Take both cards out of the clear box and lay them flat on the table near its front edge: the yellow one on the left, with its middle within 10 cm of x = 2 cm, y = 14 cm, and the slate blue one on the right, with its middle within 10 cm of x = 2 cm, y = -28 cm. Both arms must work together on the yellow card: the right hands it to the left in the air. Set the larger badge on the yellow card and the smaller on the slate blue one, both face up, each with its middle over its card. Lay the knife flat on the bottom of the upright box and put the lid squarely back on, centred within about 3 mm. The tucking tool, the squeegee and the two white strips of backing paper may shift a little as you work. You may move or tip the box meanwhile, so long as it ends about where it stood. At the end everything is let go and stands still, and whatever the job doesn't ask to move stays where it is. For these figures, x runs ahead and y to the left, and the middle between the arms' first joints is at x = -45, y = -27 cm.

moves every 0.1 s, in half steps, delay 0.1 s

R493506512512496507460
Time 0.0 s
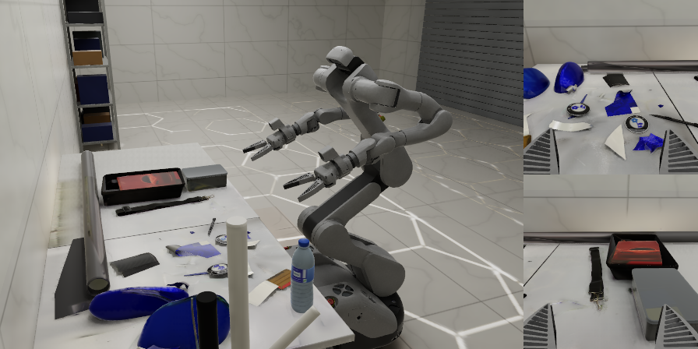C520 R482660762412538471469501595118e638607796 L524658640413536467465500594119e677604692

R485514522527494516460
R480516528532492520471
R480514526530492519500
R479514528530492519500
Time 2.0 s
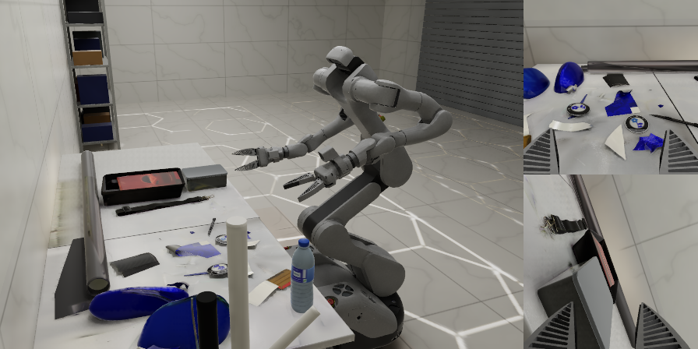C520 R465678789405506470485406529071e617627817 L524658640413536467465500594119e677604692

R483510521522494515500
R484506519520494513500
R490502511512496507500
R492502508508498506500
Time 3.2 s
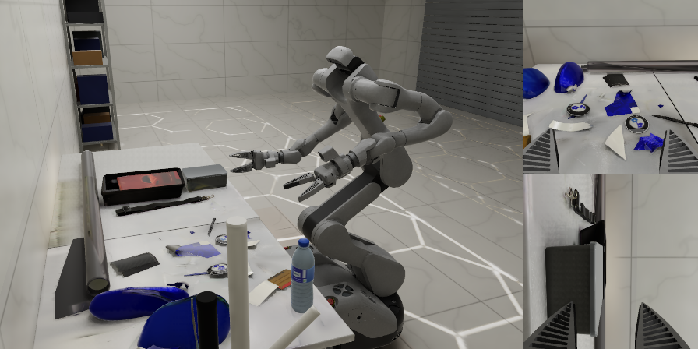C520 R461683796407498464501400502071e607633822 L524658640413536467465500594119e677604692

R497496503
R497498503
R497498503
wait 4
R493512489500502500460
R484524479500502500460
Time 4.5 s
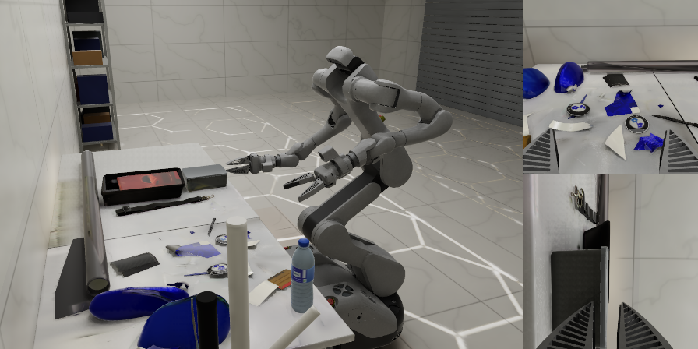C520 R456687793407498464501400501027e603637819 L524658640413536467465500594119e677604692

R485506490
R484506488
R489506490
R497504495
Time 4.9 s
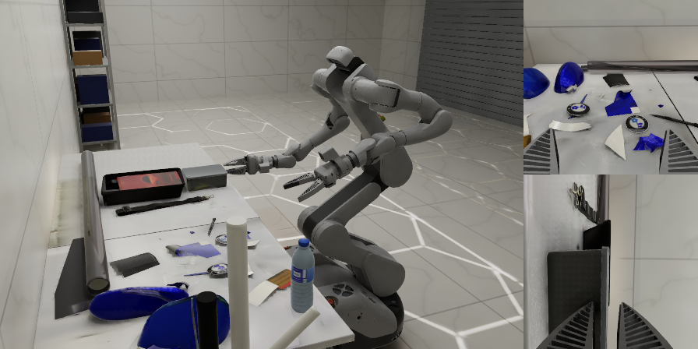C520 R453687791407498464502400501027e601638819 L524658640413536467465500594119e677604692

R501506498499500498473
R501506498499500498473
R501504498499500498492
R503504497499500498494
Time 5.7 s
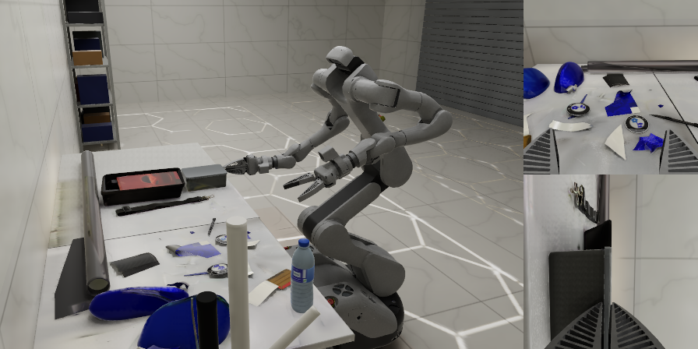C520 R453688791407498464501400502007e600639818 L524658640413536467465500594119e677604692

R520500505499500504494
R515498502496500509494
R518496504496500509494
R519488503498498507494
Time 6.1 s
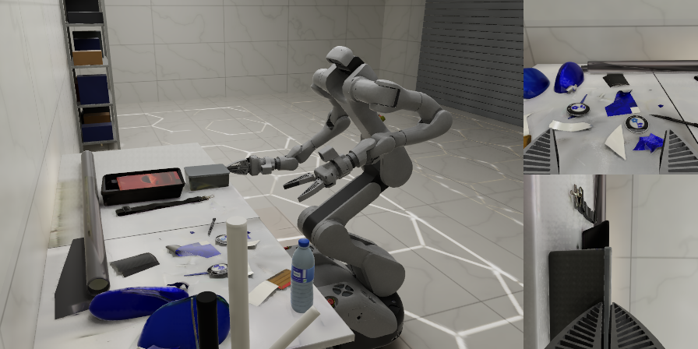C520 R456688792407494465505400503007e601638818 L524658640413536467465500594119e677604692

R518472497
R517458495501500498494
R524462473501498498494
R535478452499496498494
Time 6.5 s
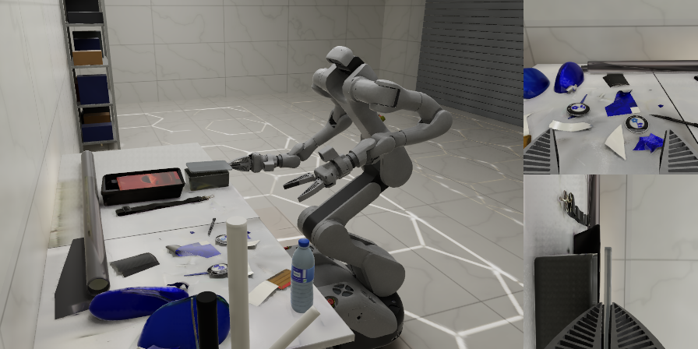C520 R460682791407493464506400503003e605636819 L524658640413536467465500594119e677604692

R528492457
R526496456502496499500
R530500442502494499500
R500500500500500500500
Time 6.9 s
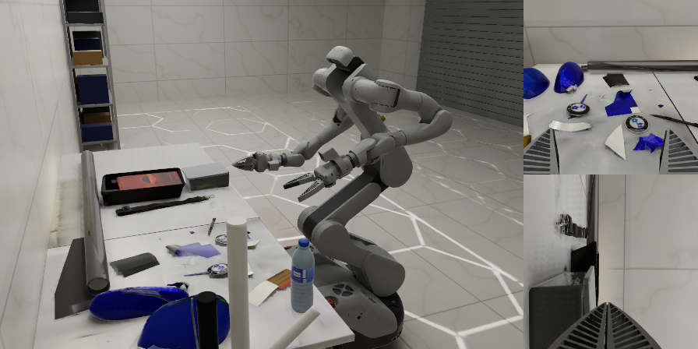C520 R465680781408494461505400503000e610633818 L524658640413536467465500594119e677604692

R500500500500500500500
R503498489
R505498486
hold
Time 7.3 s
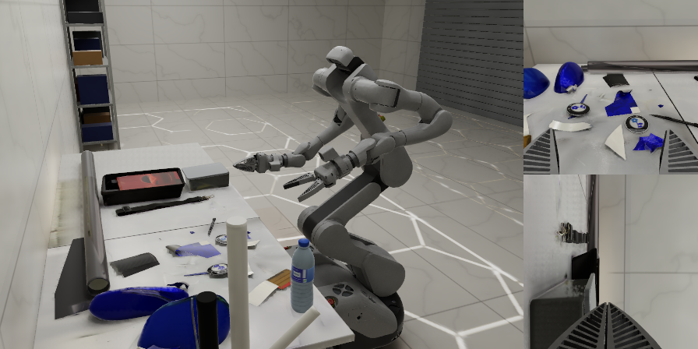C520 R466680779409494460505400503000e611632817 L524658640413536467465500594119e677604692

hold
R502516483503504497528
R499532465507508494528
R486526464505508495519
R474514474503506497500
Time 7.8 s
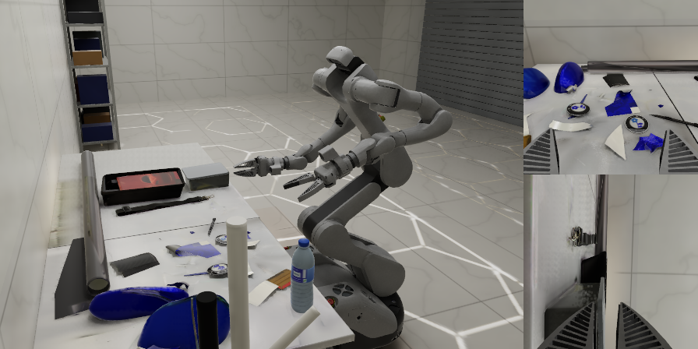C520 R467685774407499463501400500025e612633814 L524658640413536467465500594119e677604692

R466506480
R463500487
R471498493
R476500494
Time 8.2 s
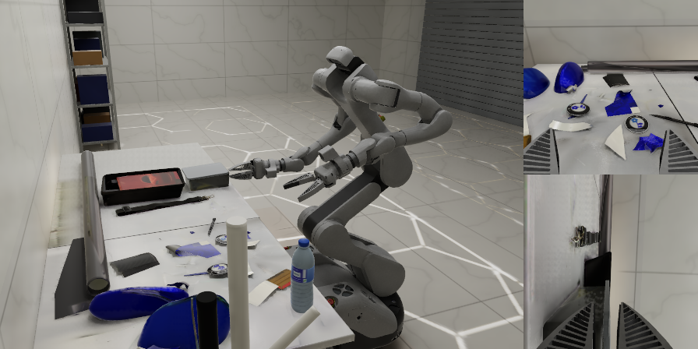C520 R461687771407500464500400499026e610637811 L524658640413536467465500594119e677604692

R478502493
R480500495
R482500496
R485500498
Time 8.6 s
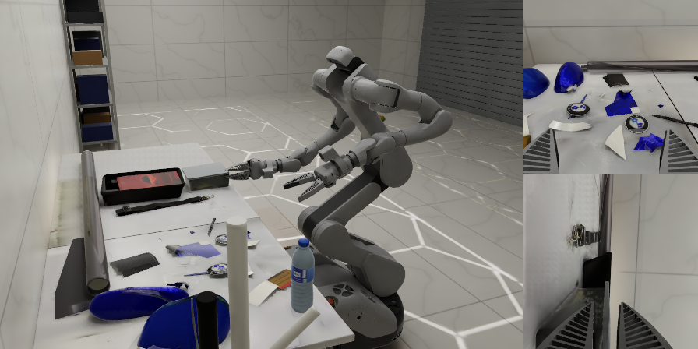C520 R457687770407500464501400498026e607639810 L524658640413536467465500594119e677604692

R485500498
R485500498
R485500498
R489500499
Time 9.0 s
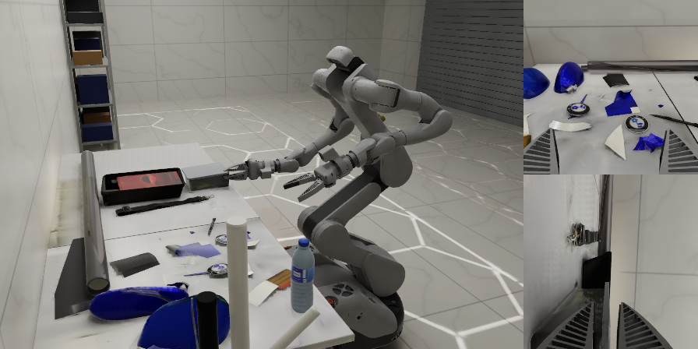C520 R455687769407500464501400498026e605640810 L524658640413536467465500594119e677604692

R494500502
hold
R498500501500500500474
R498500501500500500474
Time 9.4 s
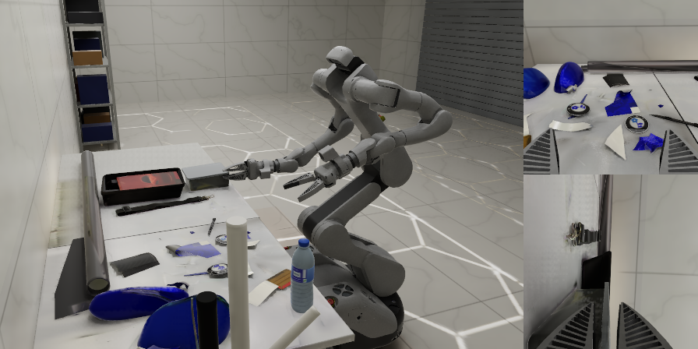C520 R454687769407500464501400498018e605640810 L524658640413536467465500594119e677604692

R498500501500500500491
R498500501500502500492
R498500501500502500492
hold
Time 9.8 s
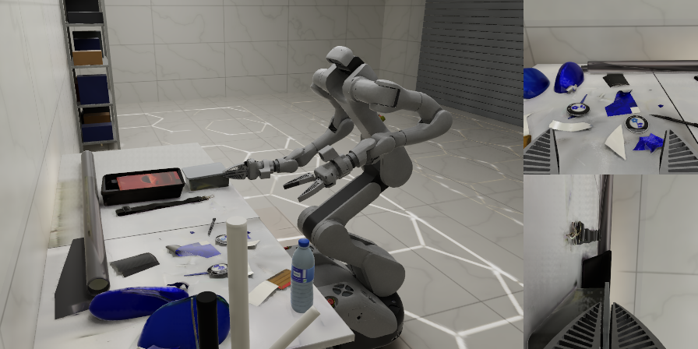C520 R454687769406500465501400498008e605640810 L524658640413536467465500594119e677604692

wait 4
R506486498501500502492
R510472497500498506492
R515470500500498506492
R513468503500500506492
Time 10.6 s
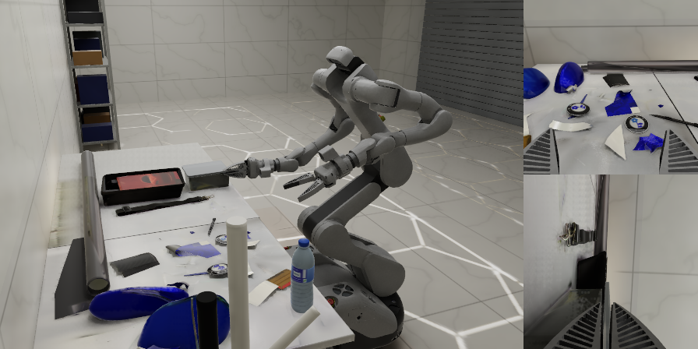C520 R455684768407498464503400499008e606640810 L524658640413536467465500594119e677604692

R507478504
R502490508
R502496506
R502496506
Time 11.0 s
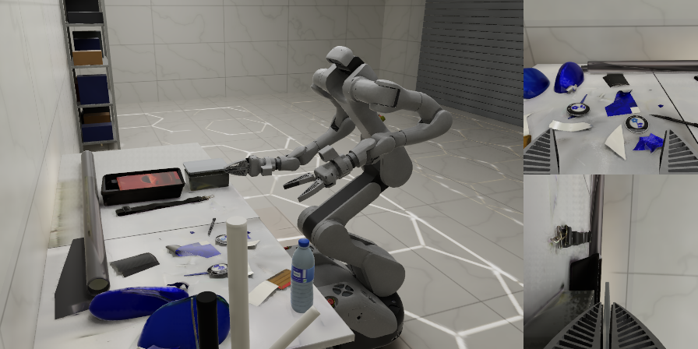C520 R456681768407496464504400499008e607639810 L524658640413536467465500594119e677604692

R500496506
R500496506
R499498504
R501498502
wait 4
R519500476500498500492
R535500452500496500492
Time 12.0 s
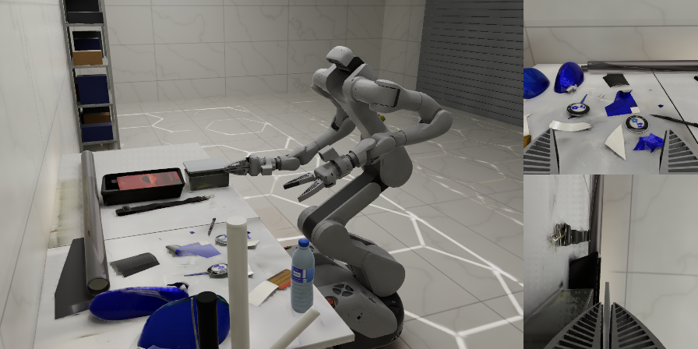C520 R457680768407496464505400499008e608638810 L524658640413536467465500594119e677604692

R544504439500494500492
R542502441500494500492
R542502439498494499492
R542500441
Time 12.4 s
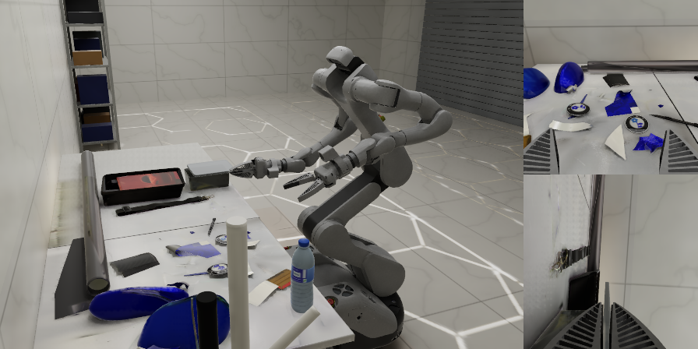C520 R464680757408496461506400498008e612636808 L524658640413536467465500594119e677604692

R542502441498496501492
R542502441498494501492
R541504442
R542508441499496498492
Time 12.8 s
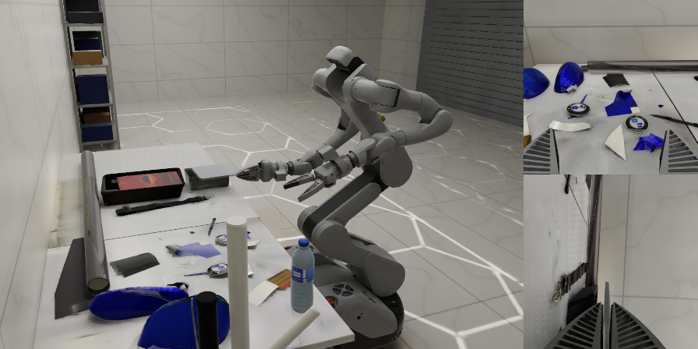C520 R473680745410495457506400499008e615635805 L524658640413536467465500594119e677604692

R542510439499494498492
R538512447498494501492
R534526450498496499492
R531538444
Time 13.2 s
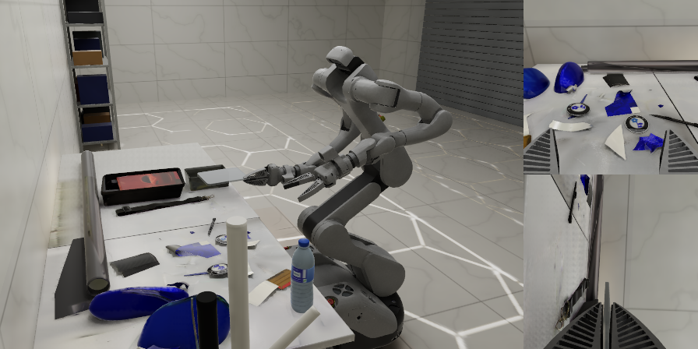C520 R481682734411495454506400500008e618634801 L524658640413536467465500594119e677604692

R526536448499498498492
R522540451499498496492
R524544450497496497492
R522544451
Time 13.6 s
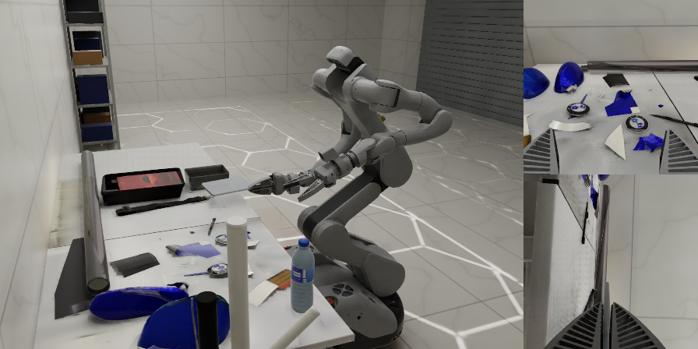C520 R487690724412496453504400500008e617635796 L524658640413536467465500594119e677604692

R510528468
R507524473
R511526472499498498492
R511526472
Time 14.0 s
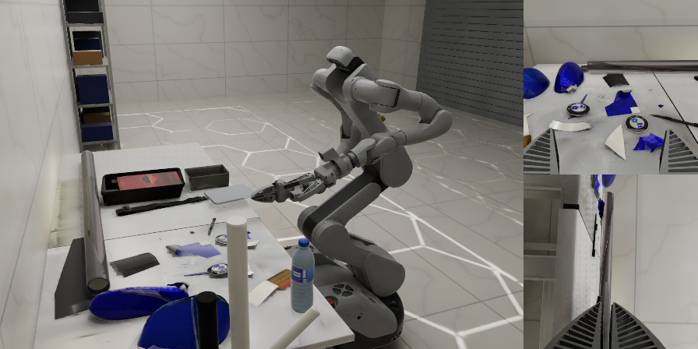C520 R490697718412497452504400501008e615638791 L524658640413536467465500594119e677604692

R508518477
R507516480
R506510484
R503510489
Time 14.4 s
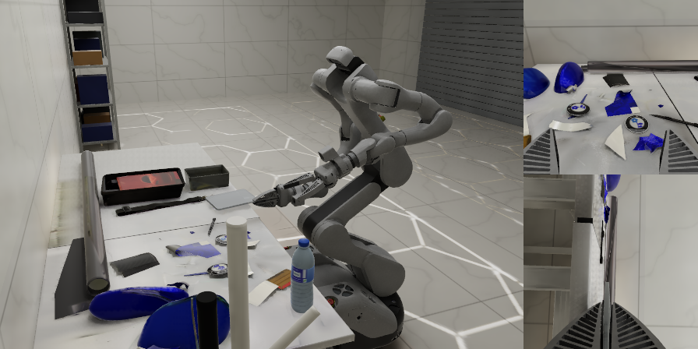C520 R491701715413497451503400500008e614639789 L524658640413536467465500594119e677604692

R502510491498498499492
R502512491
R502512491
R502512491
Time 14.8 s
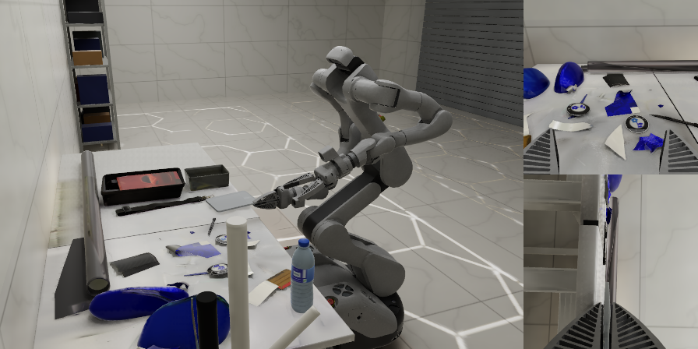C520 R491703715413497451503400500008e613640788 L524658640413536467465500594119e677604692

R500510492
R500506494
R500502494
R502502493497498497522
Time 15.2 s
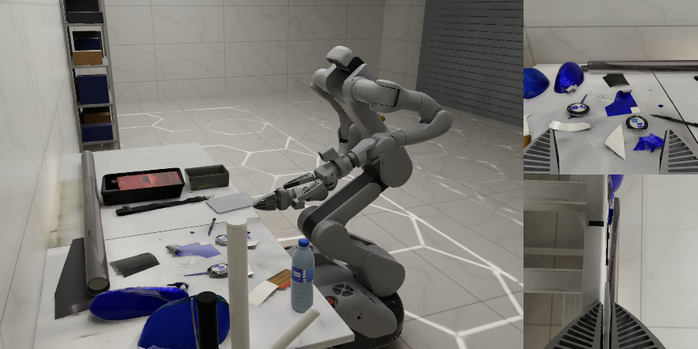C520 R491704715413497451503400501008e612641787 L524658640413536467465500594119e677604692

R502502493497498497522
R500502494499500498518
R501502496
hold
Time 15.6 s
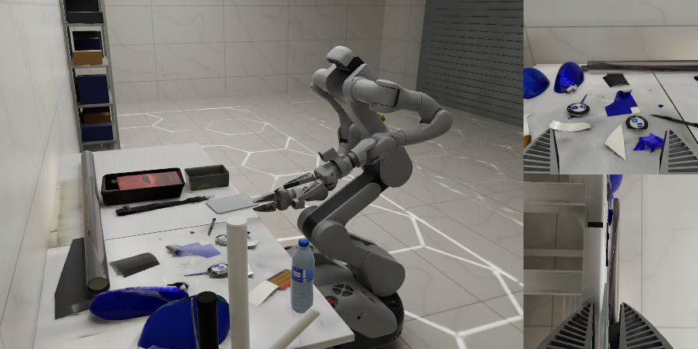C520 R491704714413498451502400501028e612641787 L524658640413536467465500594119e677604692

hold
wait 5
R526500514
R555500527
R547502523
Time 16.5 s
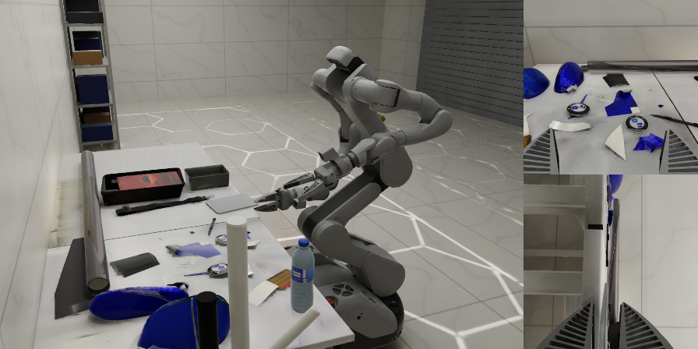C520 R494704715413498451502400501028e614639788 L524658640413536467465500594119e677604692

R533484524501500496500
R531462531502500491500
R516438537508498483500
R496418538511496479500
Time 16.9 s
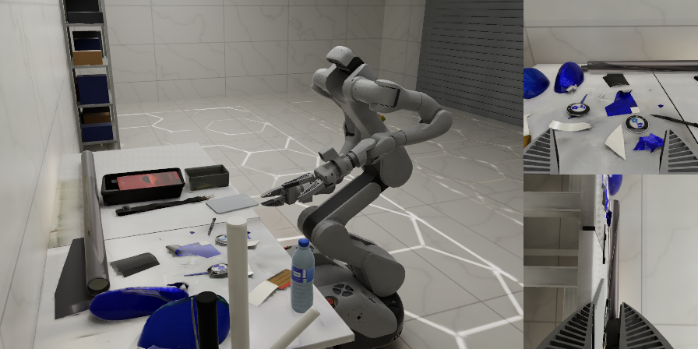C520 R500699720413502451497400499028e621632795 L524658640413536467465500594119e677604692

R467420542512500476540
R455436541513504472540
R446450539512506474529
R445462535508506477512
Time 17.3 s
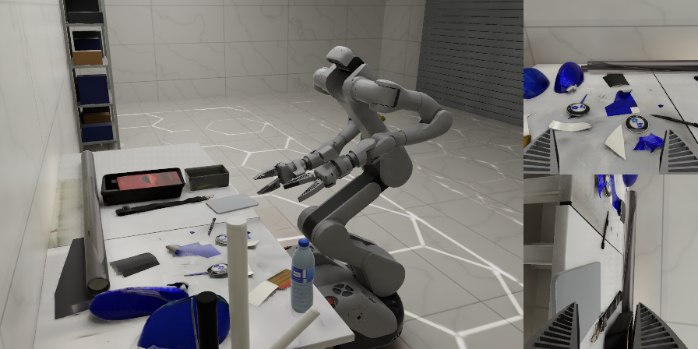C520 R493685729415523454479403490067e628621805 L524658640413536467465500594119e677604692

R446470531507506480506
R444468529508504481500
R439466528509504481500
R441464526509504481500
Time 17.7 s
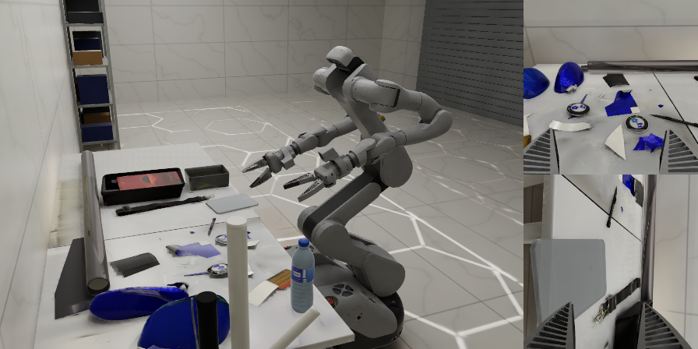C520 R482680736418541460462409485075e625625806 L524658640413536467465500594119e677604692

R436460525508506481500
R435460527508506481500
R434458526506506484500
R433460530509506485500
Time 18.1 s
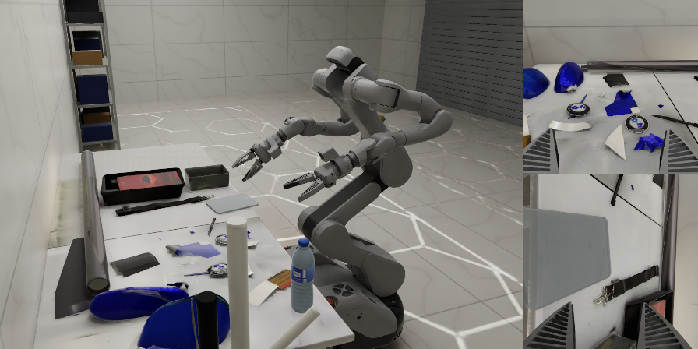C520 R472676743425557467446418480075e611638803 L524658640413536467465500594119e677604692

R431464537510506483500
R437466535508506483500
R441476542509504481500
R460484527507500488500e294426730
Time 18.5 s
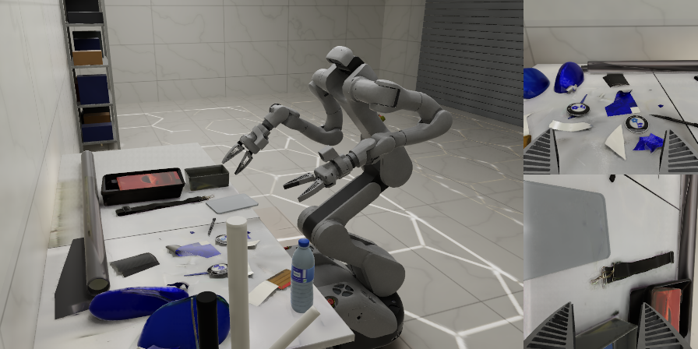C520 R461671749433569473435427478075e586649803 L524658640413536467465500594119e677604692

R460500552514500476500e254358738
R454506576522500467500e259330685
R440502596527500462500e285324627
R432494605528502464500e330340576
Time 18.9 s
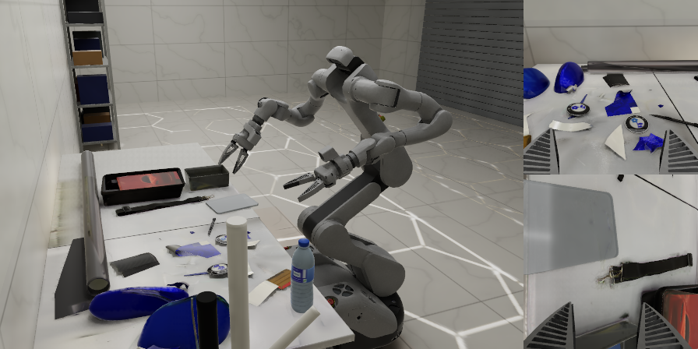C520 R458673753447580474424441473075e554635832 L524658640413536467465500594119e677604692

R435490598524502467500e372362540
R436484585520500472500
R444492571516496473500
R455482541507498488500
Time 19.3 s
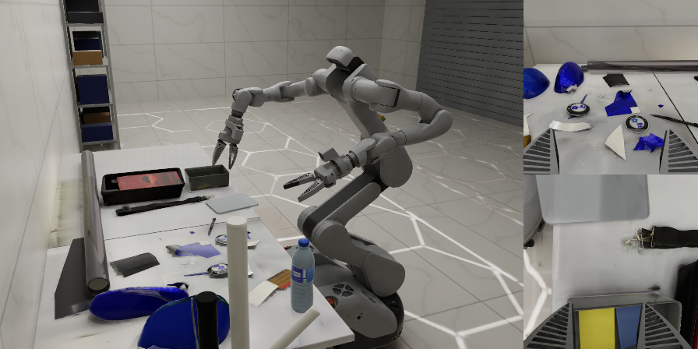C520 R451677770472595487411470465075e529611841 L524658640413536467465500594119e677604692

R447466535507500494500
R470494535508498483500
R452476537507498486500
R446458522e460446490
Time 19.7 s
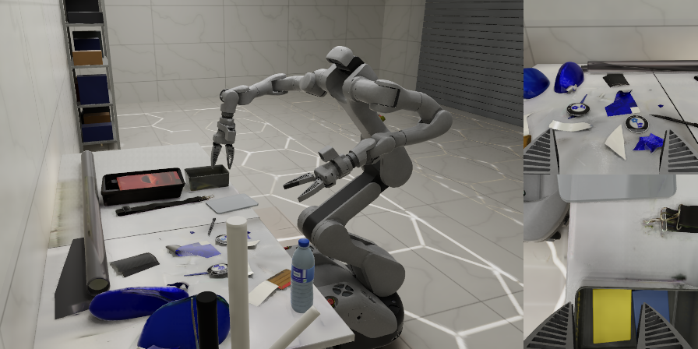C520 R449681777486599493409484462075e521602840 L524658640413536467465500594119e677604692

R447456518501500496500e462448489
R445456512499500498500
R447456504500500500500
R454460500499500502500
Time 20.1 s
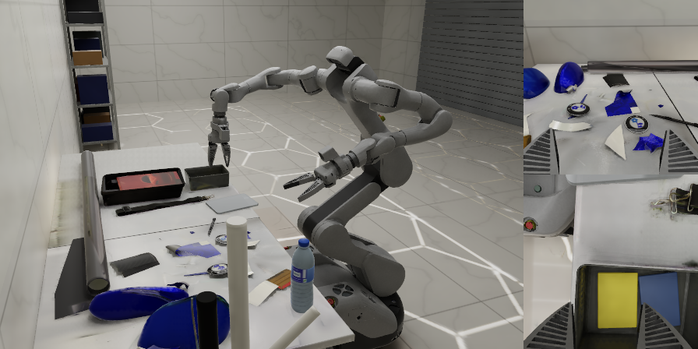C520 R446681784495600497408494462075e515594838 L524658640413536467465500594119e677604692

R462464496499498502500
R482486503501498496500
R479482499
R477480500498498501500
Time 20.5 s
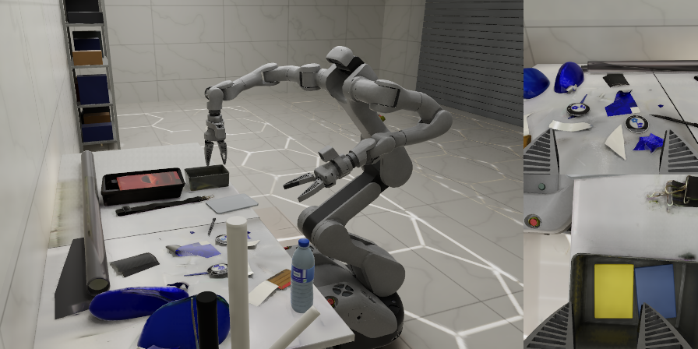C520 R442678785497600499408497462075e511589836 L524658640413536467465500594119e677604692

R491496504501498496500
R489492499
R486486493
R495494495
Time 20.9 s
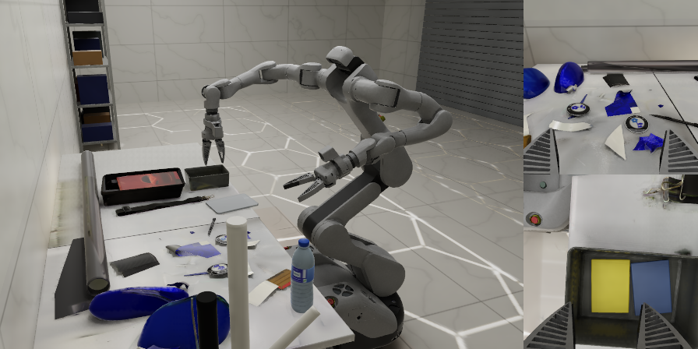C520 R440677786498600500408498461075e509586835 L524658640413536467465500594119e677604692

R499498496
R499498496
hold
hold
hold
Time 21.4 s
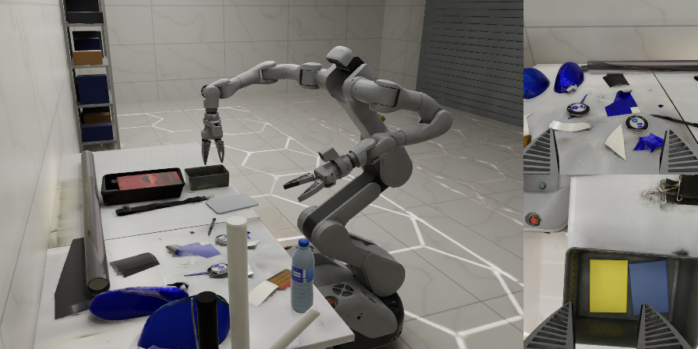C520 R440677786498600499408498461075e509586834 L524658640413536467465500594119e677604692

hold
R487514522500500500495
R472530544500500500495
R470536551
R483552529
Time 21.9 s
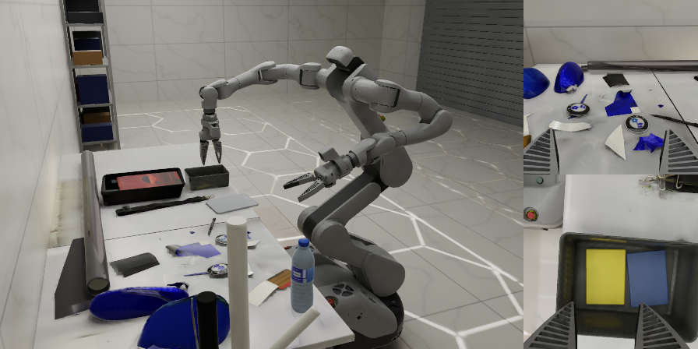C520 R436680791498600499408498461070e509587834 L524658640413536467465500594119e677604692

R494562510
R503552503
R504542501e495496495
R504540501e495492495
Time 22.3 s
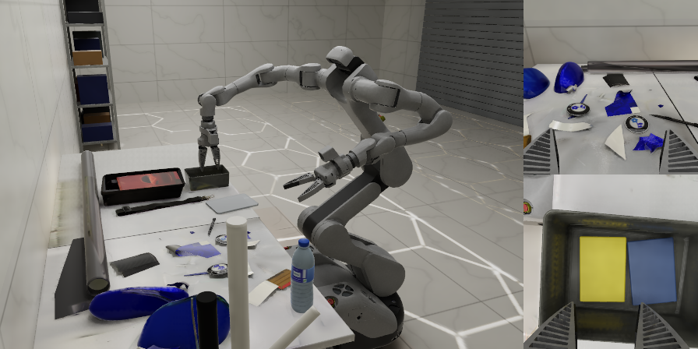C520 R435690794499600499408499461070e508589833 L524658640413536467465500594119e677604692

R486518495
R491516496
R502520499
R507520502
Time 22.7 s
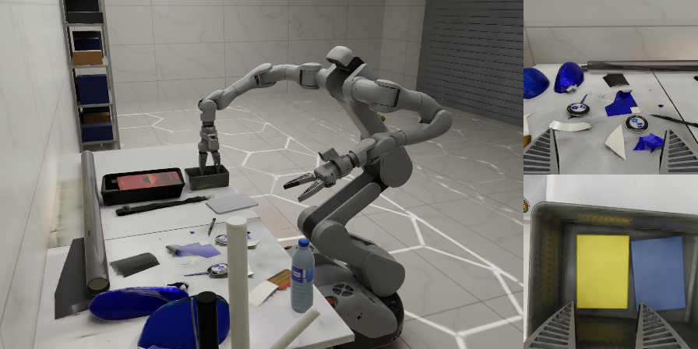C520 R434695794498600499408498461070e507589832 L524658640413536467465500594119e677604692

R507518502
R507516502
R507516502e498490499
R507514502e496486499
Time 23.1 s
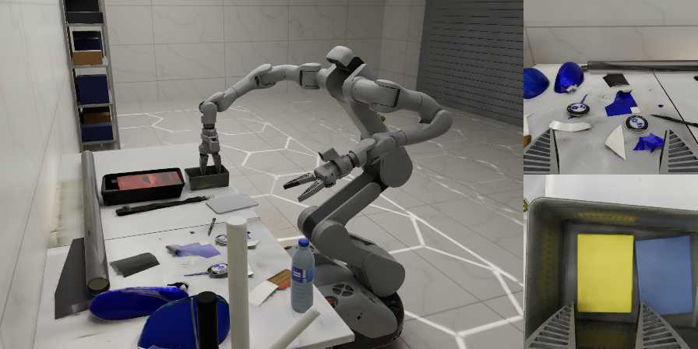C520 R436699794499600499408499461070e507589832 L524658640413536467465500594119e677604692

R488498495
R491498496
hold
hold
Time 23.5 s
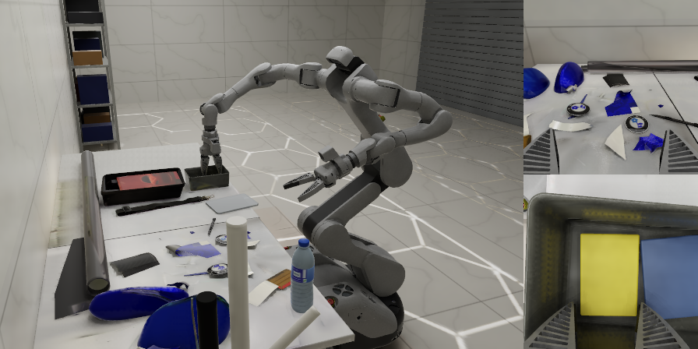C520 R436700794499600499408498461070e507588832 L524658640413536467465500594119e677604692

hold
R498502499
R498504499
R498506499
R500508500
R502510499
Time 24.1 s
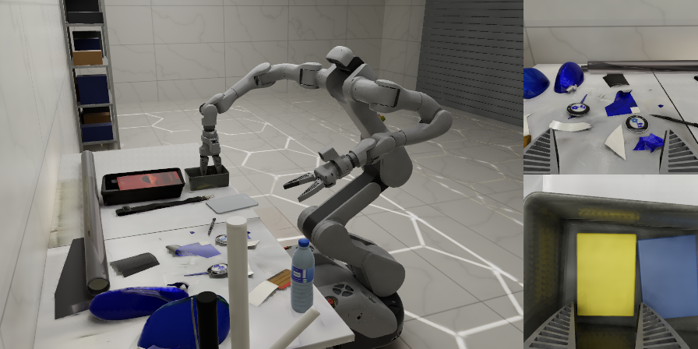C520 R435700794498600499408498461070e507588832 L524658640413536467465500594119e677604692

R502510499
R502510501e495488495
R502510501e493486496
R500500500
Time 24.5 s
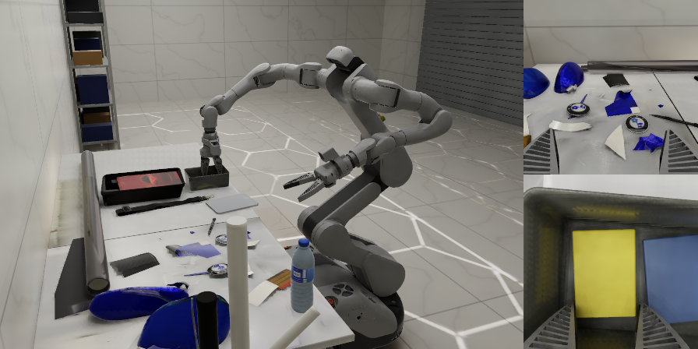C520 R436702794499600499408499461070e506588831 L524658640413536467465500594119e677604692

R500500500500500500500
R505498505
R501492502
R498492499
